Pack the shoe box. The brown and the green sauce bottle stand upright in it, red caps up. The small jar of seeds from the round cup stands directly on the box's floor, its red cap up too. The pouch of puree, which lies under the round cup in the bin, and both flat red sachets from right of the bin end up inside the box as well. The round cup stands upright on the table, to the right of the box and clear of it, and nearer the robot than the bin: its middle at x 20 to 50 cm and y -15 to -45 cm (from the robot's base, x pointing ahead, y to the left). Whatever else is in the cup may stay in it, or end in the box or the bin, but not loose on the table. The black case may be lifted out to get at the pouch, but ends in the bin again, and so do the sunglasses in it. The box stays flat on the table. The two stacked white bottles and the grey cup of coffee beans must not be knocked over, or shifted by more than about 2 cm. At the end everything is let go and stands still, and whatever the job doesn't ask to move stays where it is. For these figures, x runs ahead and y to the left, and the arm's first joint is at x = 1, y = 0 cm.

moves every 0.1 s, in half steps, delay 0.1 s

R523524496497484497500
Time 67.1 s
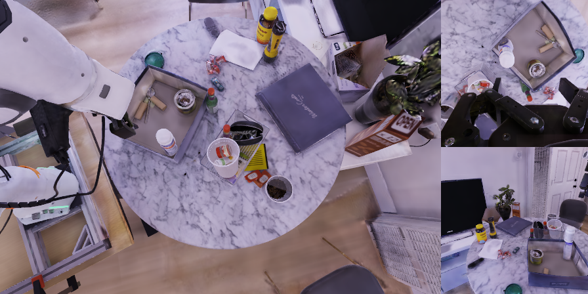C577 R446631301502599514460488591088e334550246

R545546493495470494500
R580578488489448490500
R603602484485434487500
R617616482482426489500
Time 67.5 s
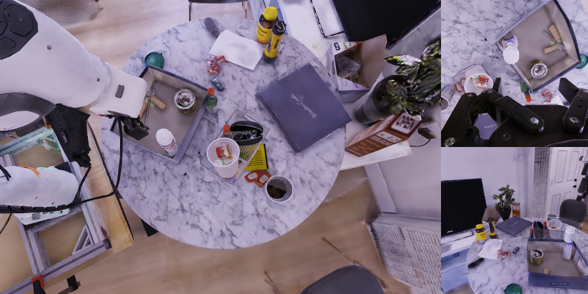C577 R453639300505599511443494582088e341549249

R624622484480422489500
R629618484480420489500
R634612486478418490500
R638608486476418491489
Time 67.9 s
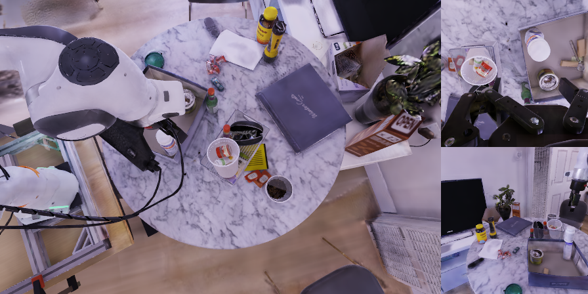C577 R469658297508600504416504553088e360547257

R641608487477418493489
R644608488475418494484
R647608486473420494493
R635598488476428495489
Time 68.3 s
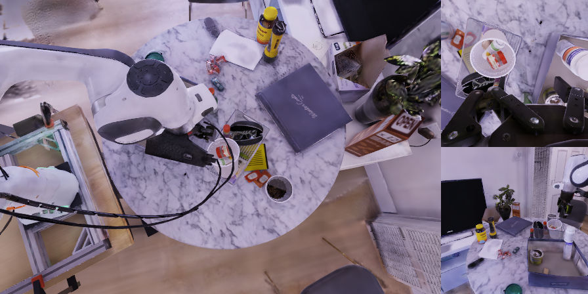C577 R486674295511599497402512515070e379551267

R622588489479436496495
R590556490486456498500
R561528490490474498500
R539504493495486498500
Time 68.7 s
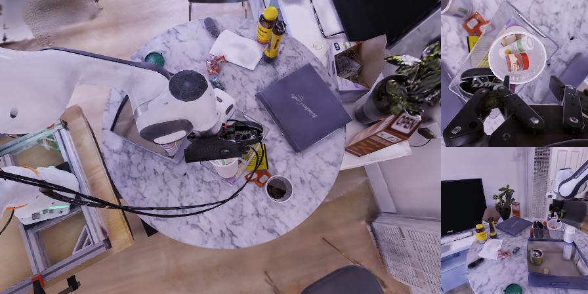C577 R498686294513599492401512490065e393557274

R526492495497492497500
R520490495499494498500
R515492493
R511494495
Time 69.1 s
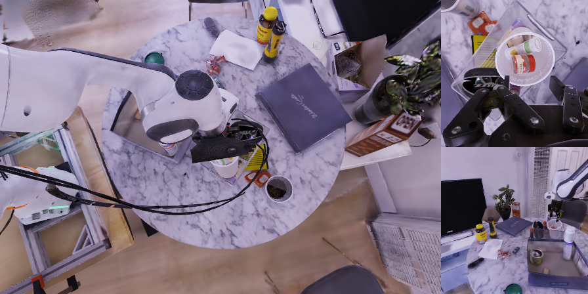C577 R501685294514599492402513487065e395558275

R505498498
hold
hold
hold
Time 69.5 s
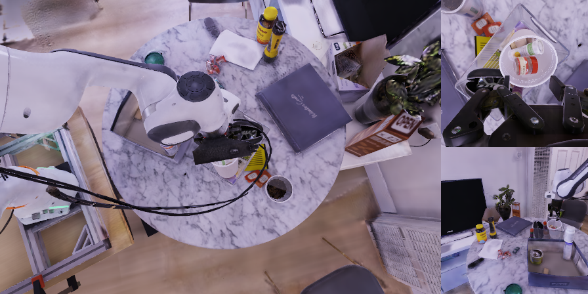C577 R502685294514599492402513486065e395558275

hold
hold
hold
hold
R502528499495504502500
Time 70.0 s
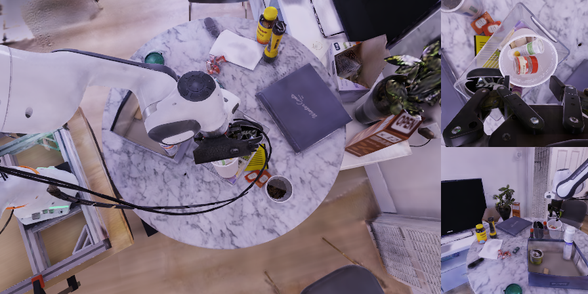C577 R502685294514599492402513486065e396559275

R506554499491506504500
R512580497492508501500
R514594498494508501500
R519596498497506499500
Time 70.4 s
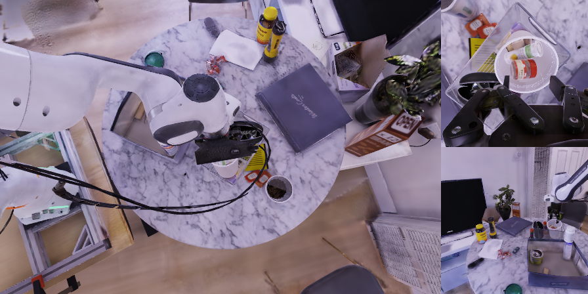C577 R501694292511599488401509486065e400562277

R523592496498504496500
R523574498502504495500
R522558499502504495500
R519534503504506494500
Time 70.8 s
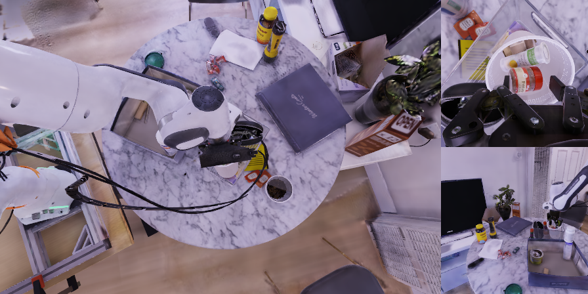C577 R503706291510599486401508486065e407568280

R513516505504506494500
R509504509504504494500
R507500510504504494500
R507498510504504494460
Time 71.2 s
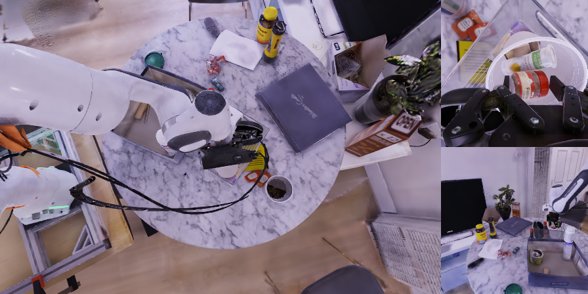C577 R504709291510598486401508486065e409570281

R506498508504506494460
R502500505503504497460
R500500504503504497460
R499502503502502499460
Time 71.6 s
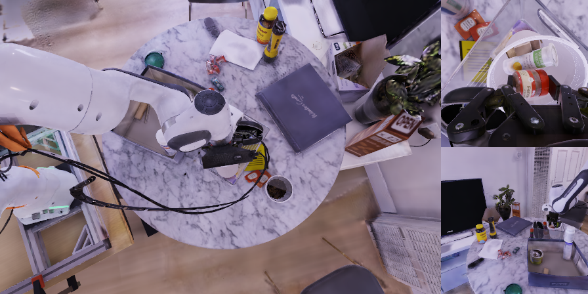C577 R505708291512598487401510487055e409570281

R497502503502502499460
R496502502
R496502502
R496502502
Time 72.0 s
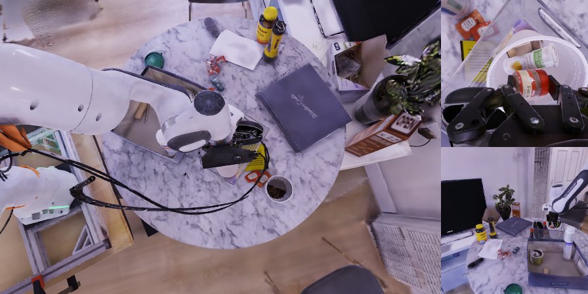C577 R505708292512598487401511488055e409570281

hold
R495480502
R492458506
R489438509
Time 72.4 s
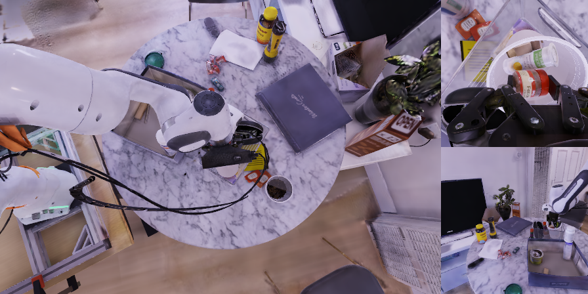C577 R505708292513598488401511489055e408569281

R485420511
R481424506
R477434502
R477454493
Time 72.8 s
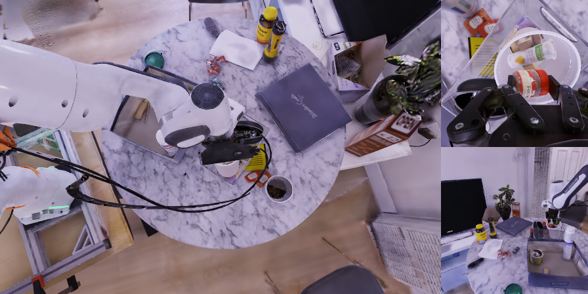C577 R506700295514598489402513488055e405567280

R478470490495500504490
R481480487495500504490
R483484488495500504490
R483484488495500504490
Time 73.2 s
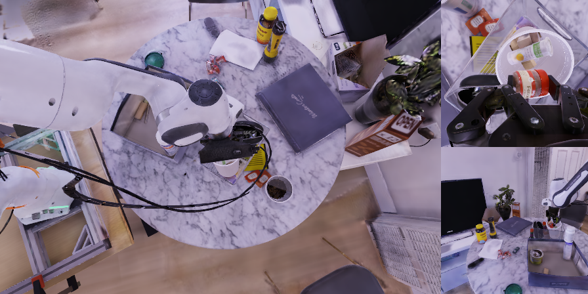C577 R505698295514598489401513489055e403565279

R486482489495500504490
R489482490
R491486491
R495492494
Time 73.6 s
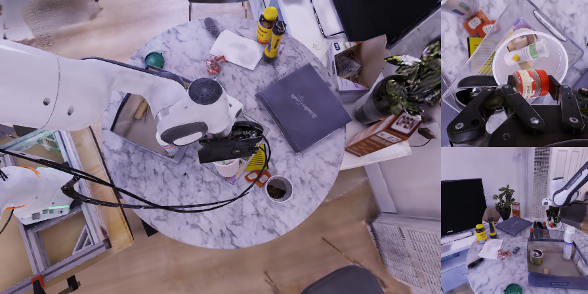C577 R503696294512599488401511488055e402564279

R498498495
hold
R502504499
R503504501
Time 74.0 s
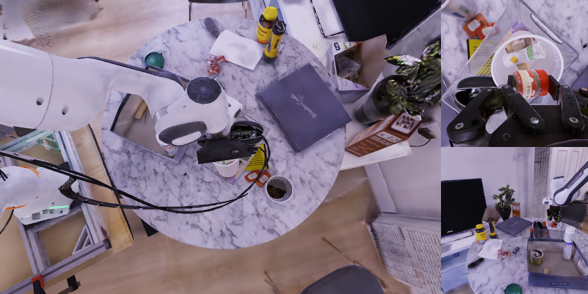C577 R503696293512598487401511488055e401563278

R503502501
R504502500
R504502500
R504502500
R504502500
R504502500
R500470504501510497490
R495438509503520497490
R475432494507548492490
R454434477512574488490
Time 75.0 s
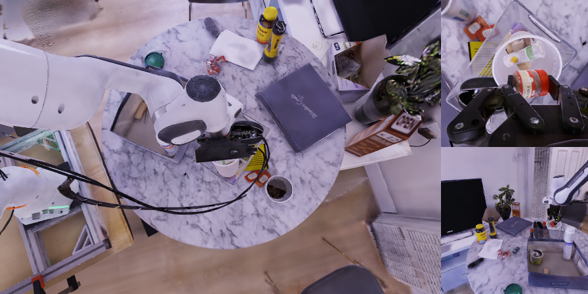C577 R503691294513598487401513499055e399561277

R432456456514592487490
R415476442516600486490
R407488439519602483490
R410492442520604480490
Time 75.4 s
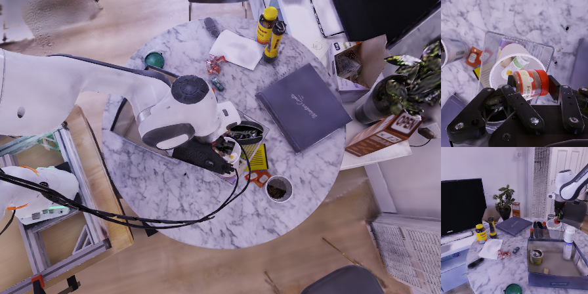C577 R495687286513598486414518547055e391556274

R411496444521604479490
R414498446524604480490
R422504448524604480490
R427510450524604480490
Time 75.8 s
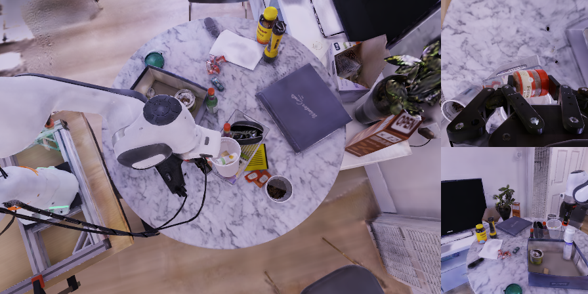C577 R483688275514598487454519587055e384552268

R433518449524604480490
R438526449526604480490
R446534448526604480490
R450540443524604480490
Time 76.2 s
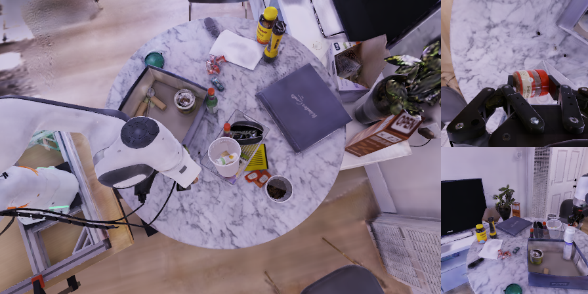C577 R474693267516598488508511599055e381550263

R456546441524604480490
R460552441524604480490
R466558439525604482490
R467564436525604482490
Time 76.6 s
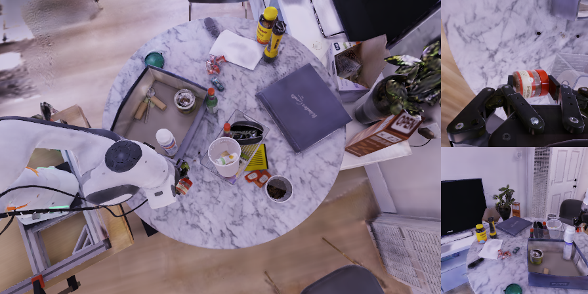C577 R467700259519598490559497581055e383551262

R470568434524606485490
R471570432524606485490
R472572434524606485490
R470572434524606485490
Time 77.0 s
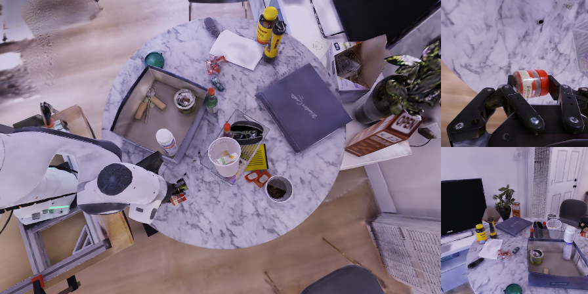C577 R462710249521597492592483537055e391555263

R475578443525604487490
R479582454525602487490
R491580471521580488490
R500576485516560491490
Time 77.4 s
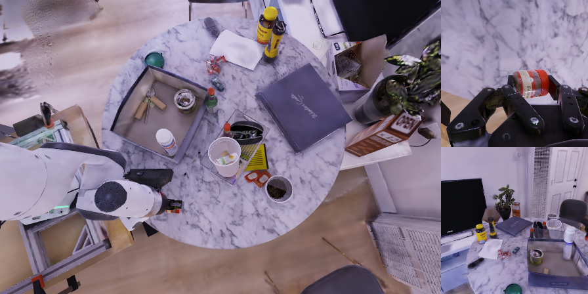C577 R457720242523597492596476486055e402561259

R508566494508536494490
R514556496505520496490
R516538497503510497490
R515522495503506497490
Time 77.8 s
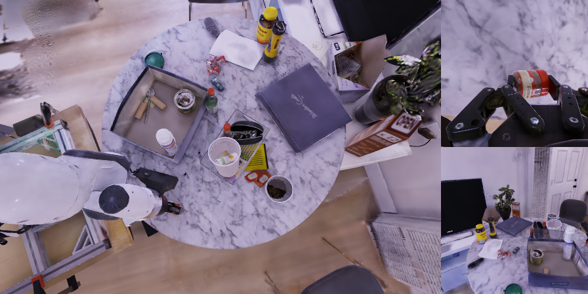C577 R456729242523597492593476472055e410567256

R514512492500506496490
R512504492500504496490
R510502493
R509502496
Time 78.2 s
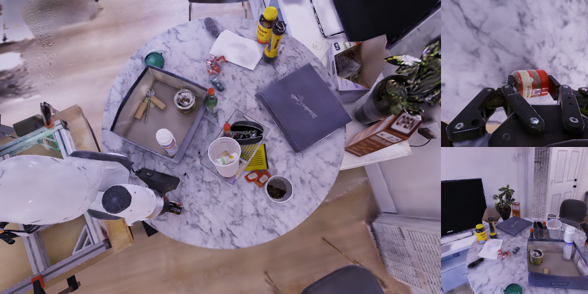C577 R457730242523597492593476471055e412569256

R508504494
R505504496
R502504495
hold
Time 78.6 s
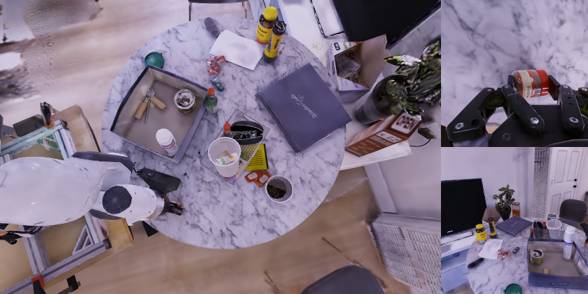C577 R458730242524597492592475469055e413569255

hold
hold
hold
hold
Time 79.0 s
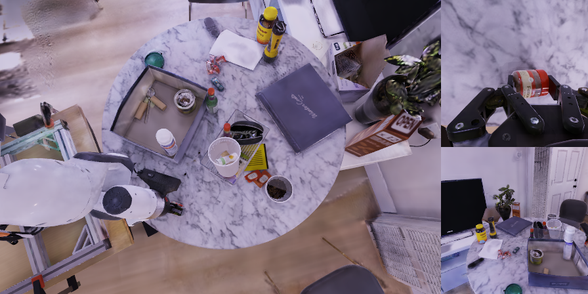C577 R458730241524597492592475470055e413570255

hold
R500498500500500500521
R500498500500500500521
R500498500500500500521
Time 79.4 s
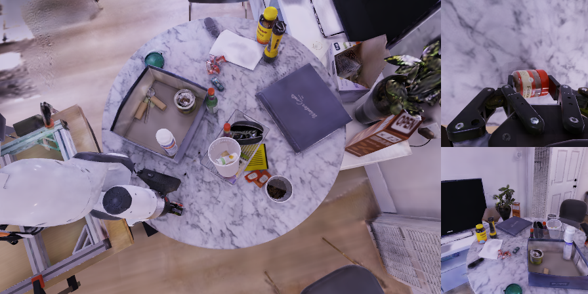C577 R458730241524597492592474470061e413570255

R500498500500500500515
R498498501500500500506
hold
hold
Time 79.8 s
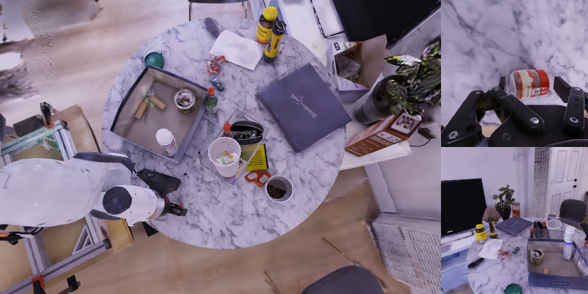C577 R458730241524597492592474470076e412569255

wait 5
R498466501
R498434501
R500416500503484516500
R496410500504466533500
R498428496507452545500
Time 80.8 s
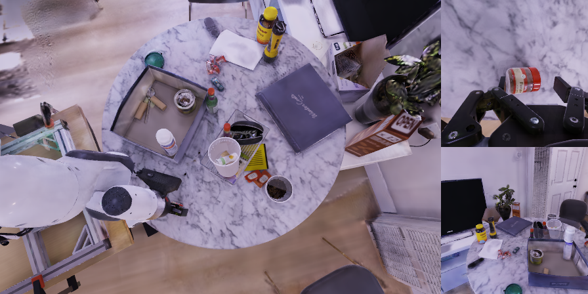C577 R459724242519598494595480476076e405564254

R506448489510444551500
R510476484512440552500
R514498483517438552500
R518512485521438552500
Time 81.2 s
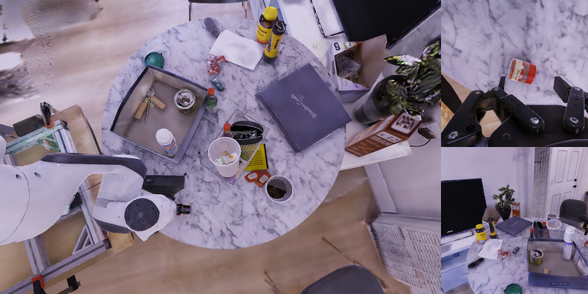C577 R460716241495600502600505505076e397558251

R520522486525438550500
R525530487531440550500
R525534487534440551500
R526536484537442549500
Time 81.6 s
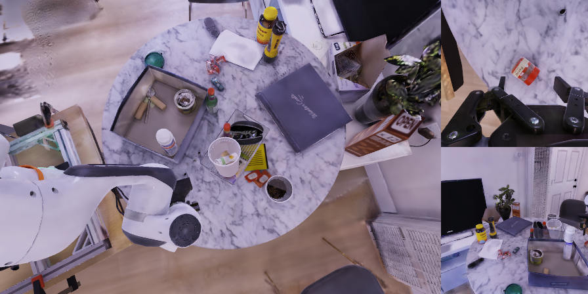C577 R461715240470595511589524538076e404564246

R527538481539444548500
R527538481543446546500
R528538479547448547500
R528538479551450545500
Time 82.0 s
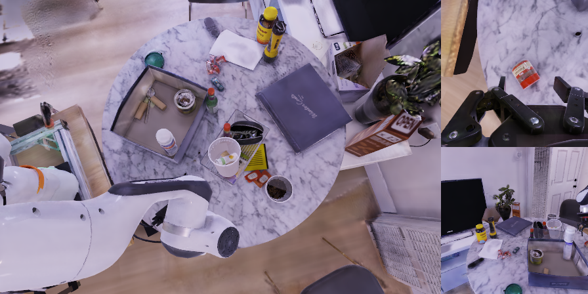C577 R463717240446582519568529568076e416577240

R528540479553454544500
R527542477555456543500
R529542476556460543500
R527544477556464541500
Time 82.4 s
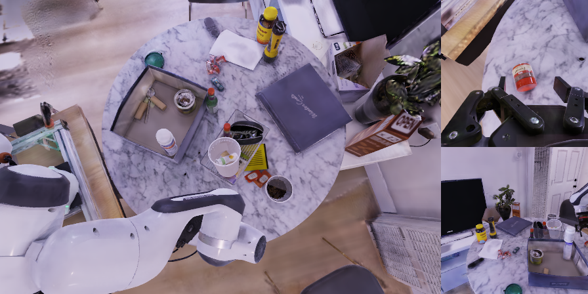C577 R465718239426562526544516588076e426597234

R526544475553468540500
R522544477534480526500
R531540475513488514500
R529524476499494507500
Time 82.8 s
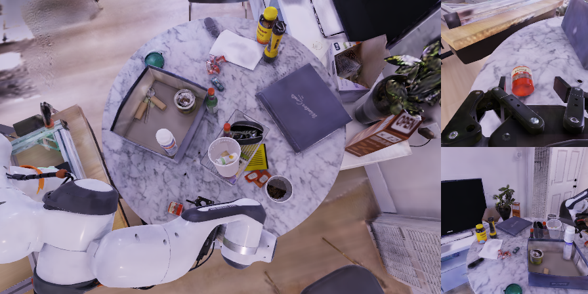C577 R467722239415543531533497594076e433619232

R516512482494494505500
R507510486489494505500e506534517
R500514489490492507500
R497516493489494505500
